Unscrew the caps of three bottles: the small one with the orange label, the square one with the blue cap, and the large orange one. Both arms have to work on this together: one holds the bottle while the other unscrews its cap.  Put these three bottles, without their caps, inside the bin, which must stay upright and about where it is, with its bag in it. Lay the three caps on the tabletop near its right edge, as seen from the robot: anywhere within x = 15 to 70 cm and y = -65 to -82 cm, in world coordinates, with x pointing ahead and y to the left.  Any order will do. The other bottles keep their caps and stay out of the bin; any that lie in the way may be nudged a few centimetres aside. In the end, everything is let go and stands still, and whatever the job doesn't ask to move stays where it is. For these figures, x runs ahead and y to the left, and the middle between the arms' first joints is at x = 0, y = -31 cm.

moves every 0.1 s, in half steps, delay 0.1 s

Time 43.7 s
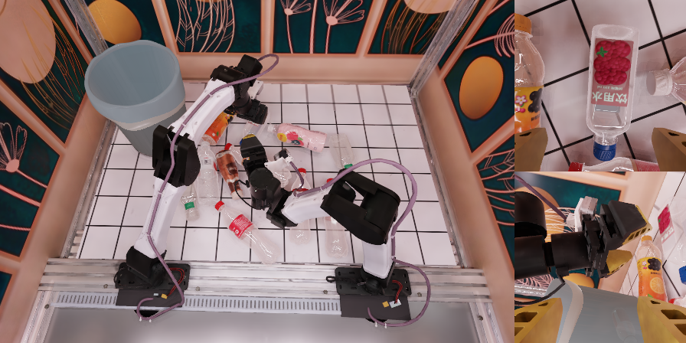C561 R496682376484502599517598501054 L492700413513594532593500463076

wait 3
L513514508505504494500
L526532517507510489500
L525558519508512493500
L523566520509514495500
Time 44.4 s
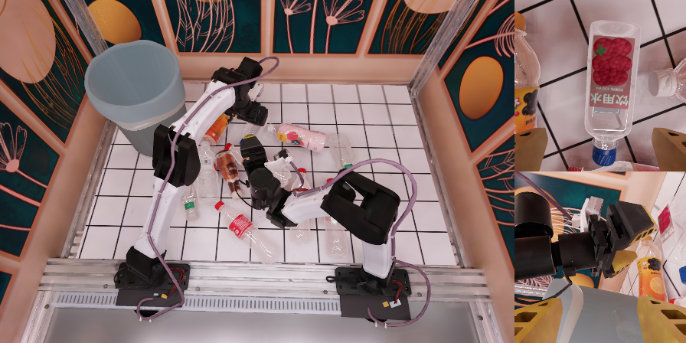C561 R496682376484502599517598501054 L492704413513594531592499462076

L519542521509510495500
L518536524511508494500
L517538522509506495500
L512548517508506498500
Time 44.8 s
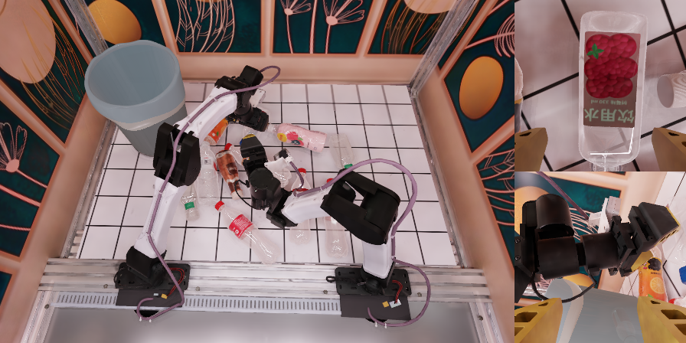C561 R496682376484502599517598501054 L493711415515594532591500459076

L511542513506504498500
L506538506502504499500
L506532505
L503530501500504500500
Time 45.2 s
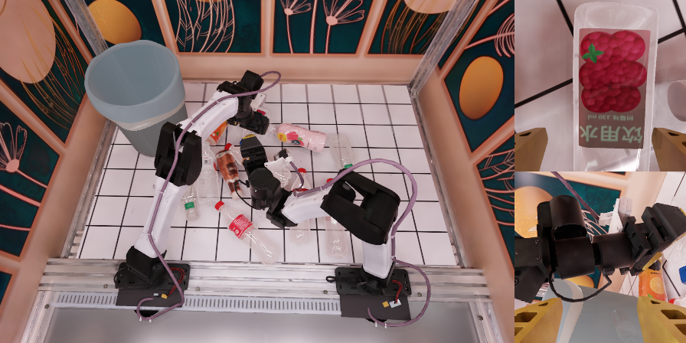C561 R496682376484502599518598501054 L493715415515594532591500458076

L501532497
L501530497498502501500
L501532496
L501530497498502501500
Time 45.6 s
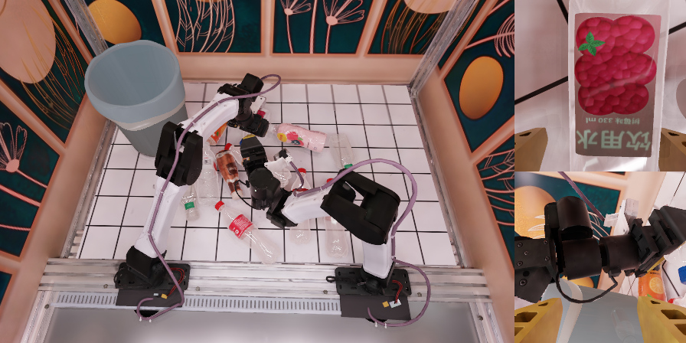C561 R496682376484502599518598500054 L493719415514594530591500458076

L501526497
L502520499
L502516499
L503514501
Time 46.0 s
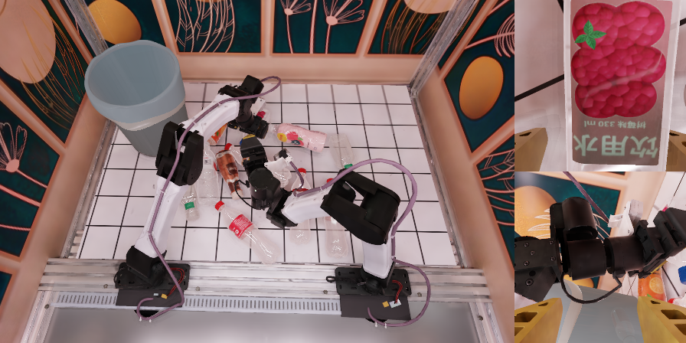C561 R496682376484502599518598500054 L493720414513595529591500458076

L503514501
L503514501
L502512499
L503508501
L503502503
L505496503
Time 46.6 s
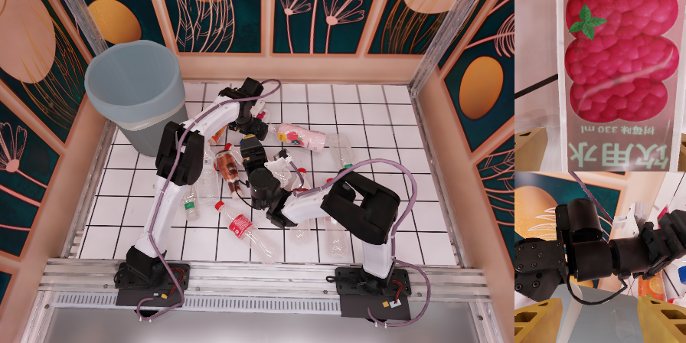C561 R496682376484502599518598500054 L493722414513595529590501457076

L503498501
hold
hold
hold
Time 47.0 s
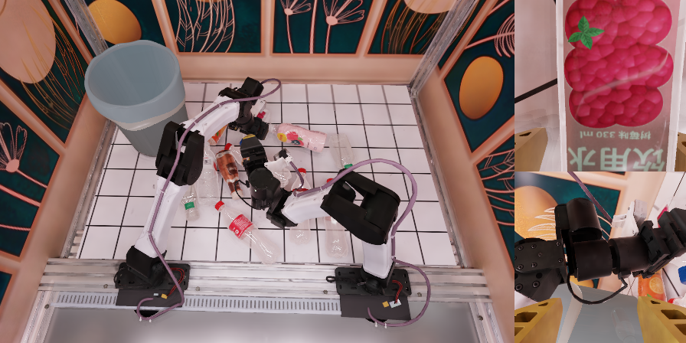C561 R496682376484502599518598500054 L493722414514595530590500457076

L499500498500500500472
L499500498500500500472
L499498498500500500485
hold
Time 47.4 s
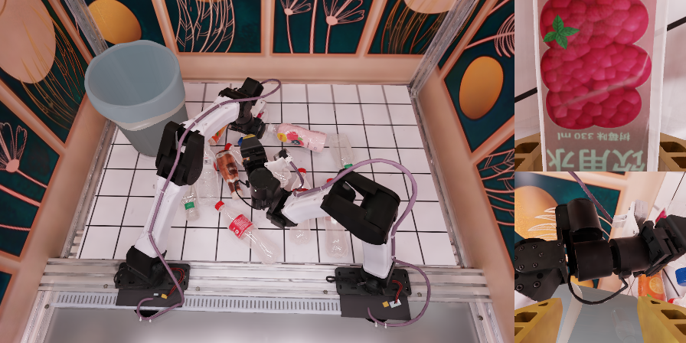C561 R496682376484502599518598500054 L493722414514595529590500457052

hold
hold
L500498500500500500506
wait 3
L500466492496500501500
L500434485494502500500
L505404488495494491500
L513384494498486480500
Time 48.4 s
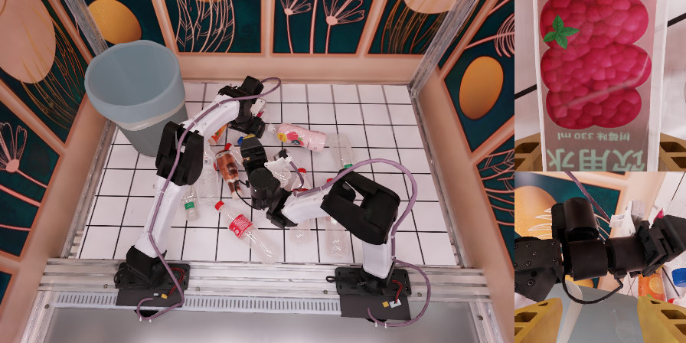C561 R496682376484502599518598500054 L493719414514595528590499457051

L508388491498472473500
L501384491500460466500
L496374489501454462500
L492364488502450460500
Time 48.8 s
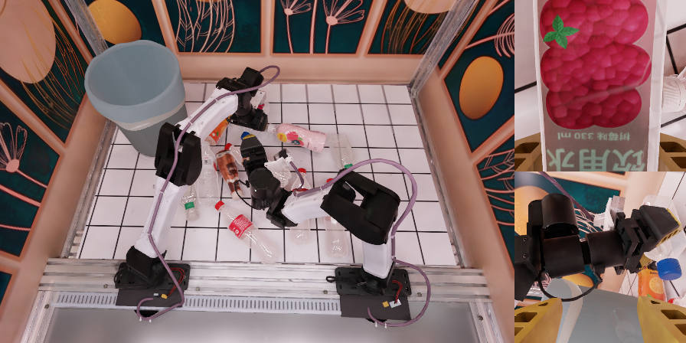C561 R496682376484502599518598500054 L496711413520594527593490465051

L486368490502446460500
L482380491500446460500
L478394490497446463500
L478398490497446465500
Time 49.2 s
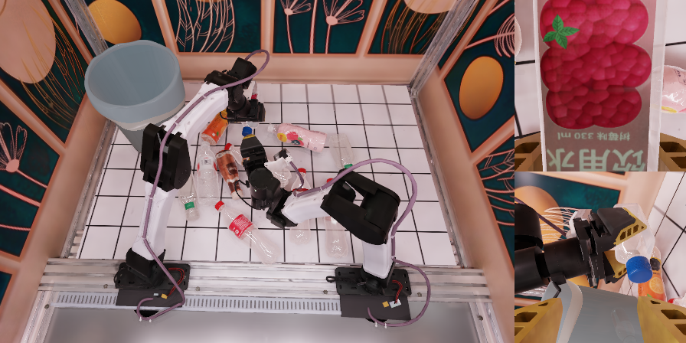C561 R496682376484502599518598500054 L494697409528591531596474490051

L472406492499448471500
L468412491501452477500
L474426498505464482500
L480438504507474487500
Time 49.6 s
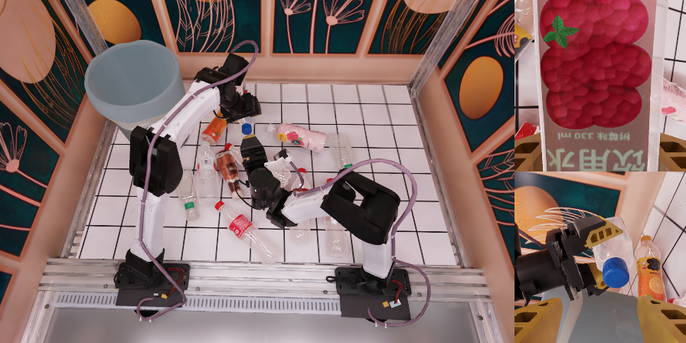C561 R496682376484502599518598500054 L491690406530590533593465511051

L484450509508482491500
L487454511508488493500
L487456511509490495500
L487456511509490495500
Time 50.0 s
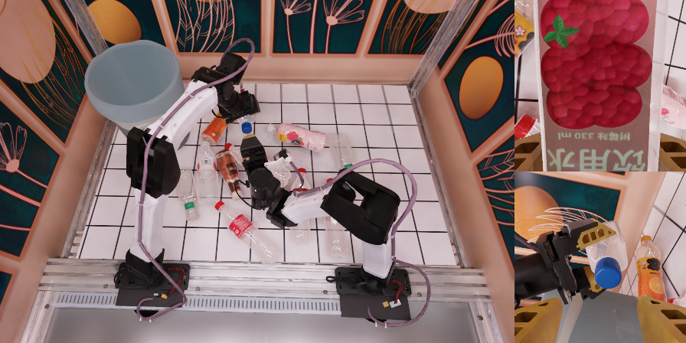C561 R496682376484502599518598500054 L490689406530590533592464515051

L488456508509492495500
L494460506509494495500
L497470505508498498500
L499486504
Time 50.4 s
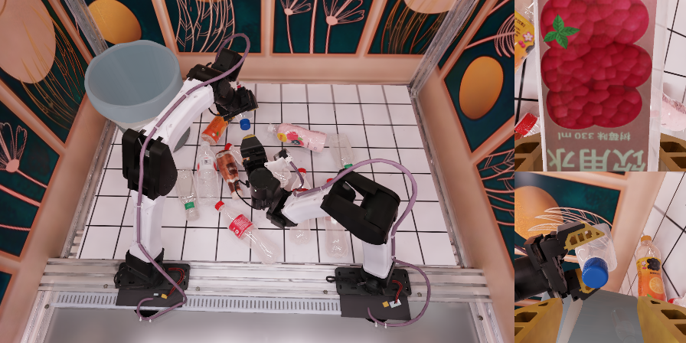C561 R496682376484502599518598500054 L489685406531588536591462517051

L502500506
L502502506
L502502506
L502504506
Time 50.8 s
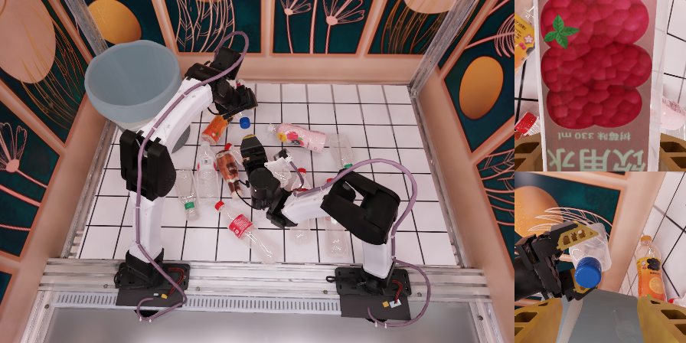C561 R496682376484502599518598500054 L489683406531587537591461516051

L501506504
L501508502
L501508502
L501508502
L503508501
L503508501
L503508501
L501510502
L500510500
L500510500
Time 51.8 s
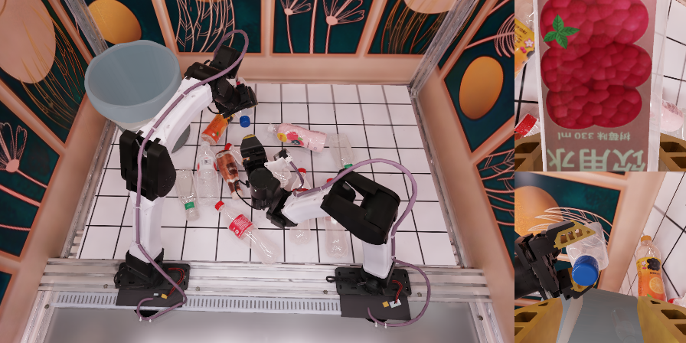C561 R496682376484502599518598500054 L489682407531587539591461516051

L502510499
R485502517496494495512 L500510500
R467506534493488490512 L500508500
R463502549493488490507 L500508500
R468506552493488492500 L500504500
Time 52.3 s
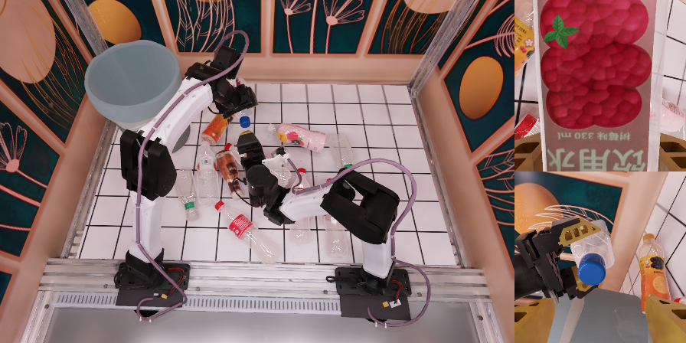C561 R492680380483503598518598500065 L489683407531587538591461516051

R476512545493490492500
R480514529494492494500
R486508523497494497500
R491504519500496500500
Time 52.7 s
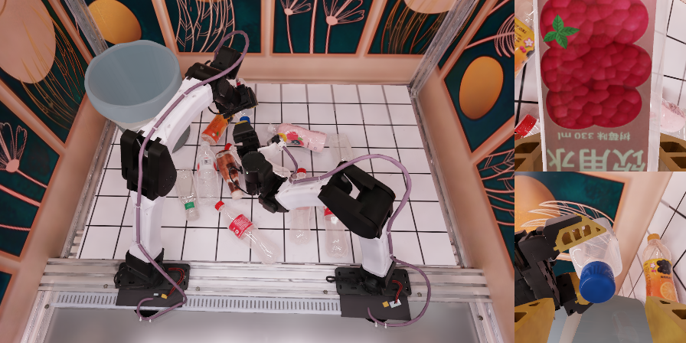C561 R490680386482505598520598499066 L489683407531587538591461516051

R496500522501498502500
R498498521501500502500
R498494520503500503500
R498494520503500503500
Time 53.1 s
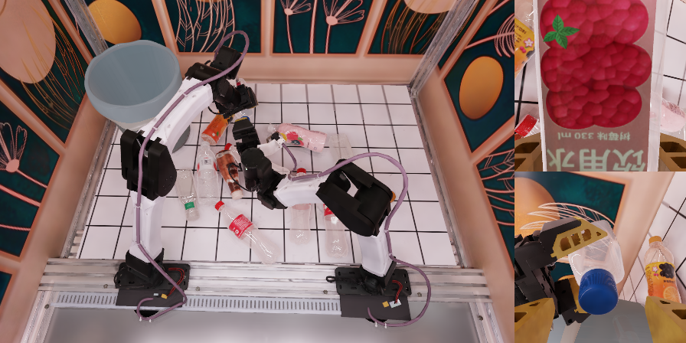C561 R490679388483504598519598499066 L489683407531587538591461516051

R500496519
R500496515
R499494511
R497496505
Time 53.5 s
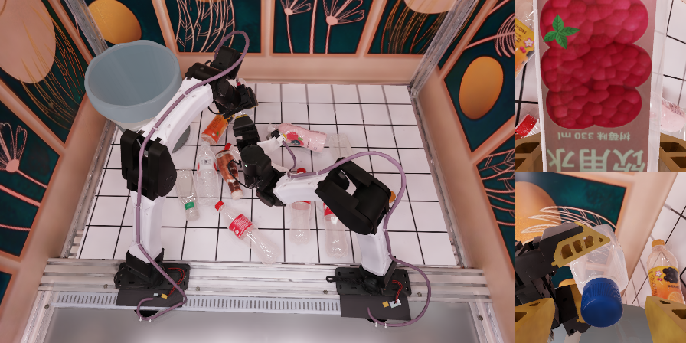C561 R491679390484504599518598499066 L489683407531587538591461516051

R495498506
R495498506
R495498506
R497498503
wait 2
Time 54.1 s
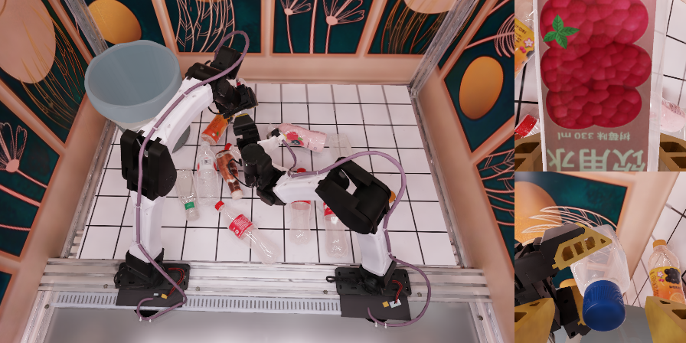C561 R491679391484504599518598499066 L489683407531587538591461516051

hold
hold
hold
hold
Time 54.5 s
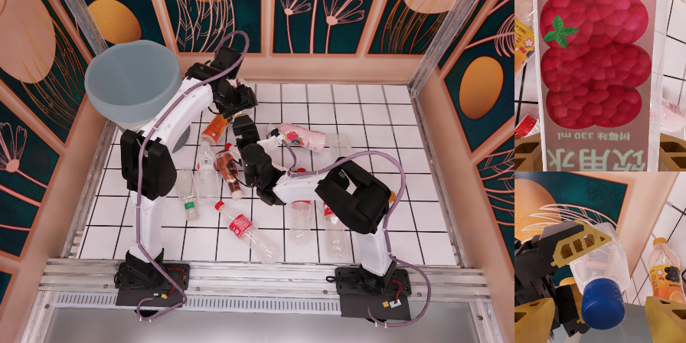C561 R490679391483504598518598499066 L489683407531587538591461516051

R500498500501502502460
R500498500501502502460
R500498500501502502460
R502494499501502502471
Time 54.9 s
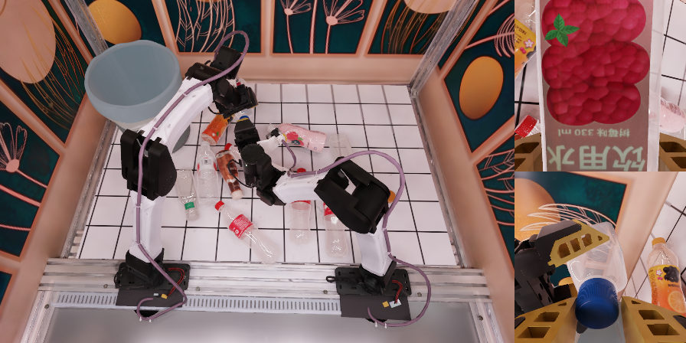C561 R490679391483504598518598499030 L489683407531587538591461516051

R502494499501502502472
R502494499501502502472
R500494500
R500494500507500468490
R500494500513500435490
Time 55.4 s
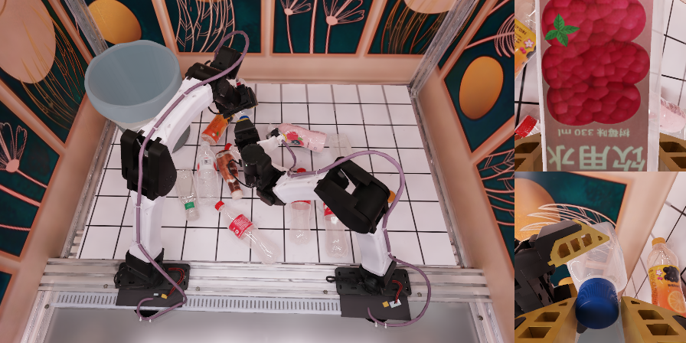C561 R490679391483504598519598499029 L489683407531587538591461516051

R500494500519500393490
R500494500523500365490
R500494500526500349490
R500494500528500340490
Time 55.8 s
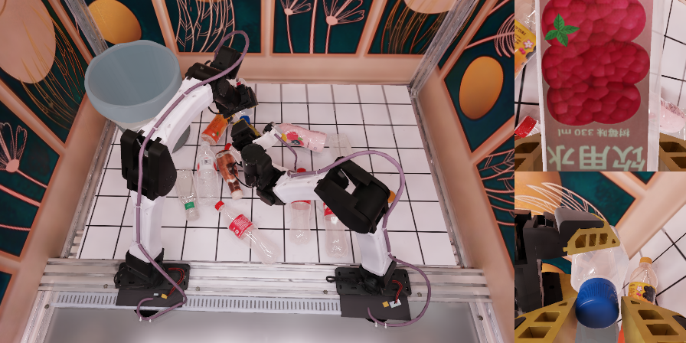C561 R490679391483504599561579507029 L489683407531587538591461516051

R500494500528500336490
R503494501528500334490
R503494501530500334490
R503494501530500334490
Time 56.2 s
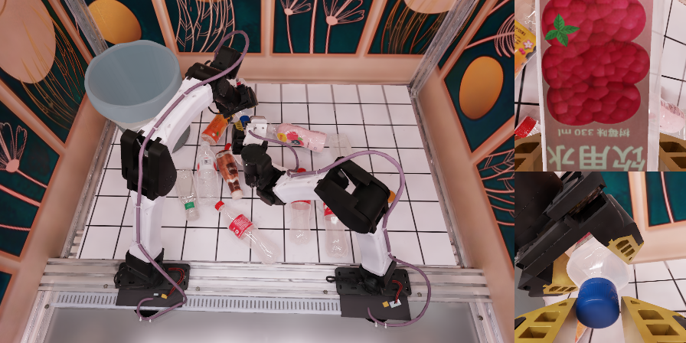C561 R490679391484504599598513515029 L489683408531587539591461516051

R500494500530500334490 L500502494
R500496500528500334490 L501504491
R500494500528500334490 L501504491
R500496500528500334490 L500504492
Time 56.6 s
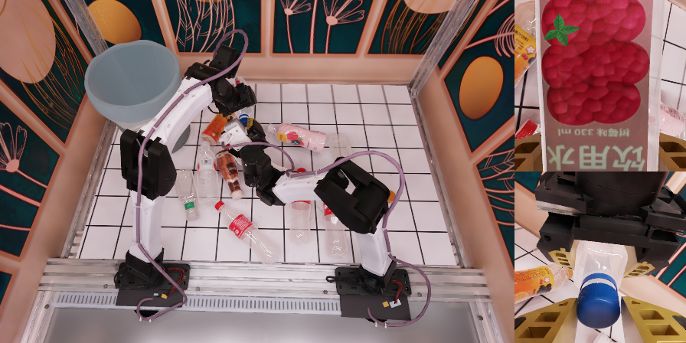C561 R490679391485503599577438514029 L488683409530586540591461516051

R501494502521500380490 L500504492
R501496502514500424490 L500504492
R501494502507502462490 L500504492
R500494500505502482490 L500504492
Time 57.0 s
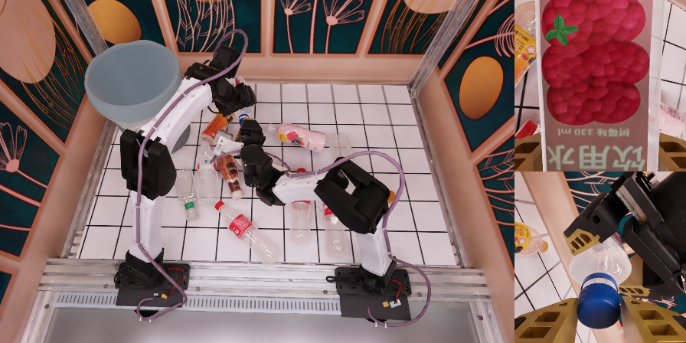C561 R490679391485502599531405507029 L488683409530586540591461516051

R501496502503502491490 L500502494
R501494502 L502502493
R501494502 L500502494
R501496502 L500502494
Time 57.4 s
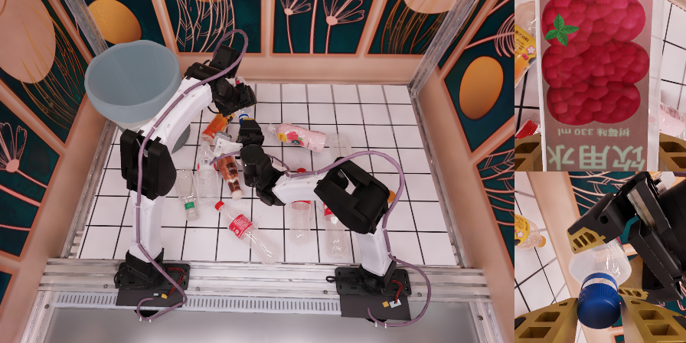C561 R490679391485502599524403506029 L488683409530586540591461516051

R501494502 L501502496
R501496502 L501502496
R500496500 L501502496
R500496500 L501502496
R501496502 L501502496
R501496502 L501502496
R501496502 L501502496
R501496502 L501502496
R503496501 L503502495
R503496501 L503502495
R501496502 L503502495
R501496502 L501502496
R501496502 L501502496
R512488490502504506508 L501502496
R521480481505510509500 L501502496
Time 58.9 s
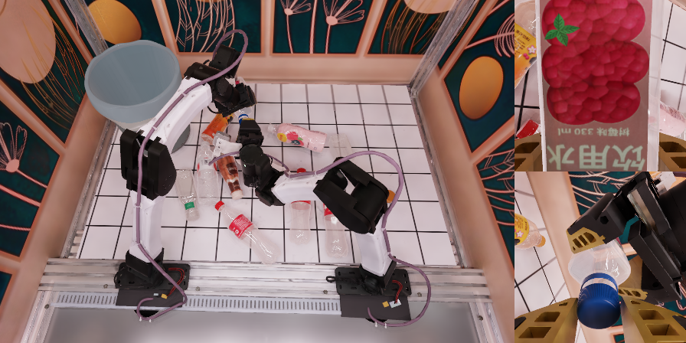C561 R489679391485502599524403506029 L488683408530587540591461516051

R525498465500510500500 L501502497
R527516452495508491500
R541516451489510493500 L482476497503494501500
R558512457486514496500 L465446501509490503500
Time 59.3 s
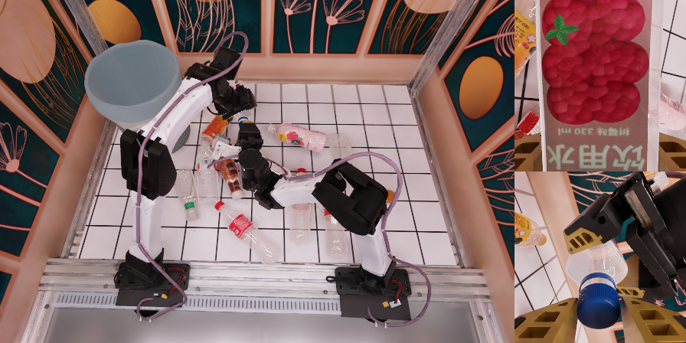C561 R489680388487502599525403505030 L488684405530589535591462517051

R561508466486514496500 L459432511513488502500
R571508472485518498500 L449402518523486501500
R583508476483522499500 L438374524531482499500
R593512477481526500500 L428354525535480497500
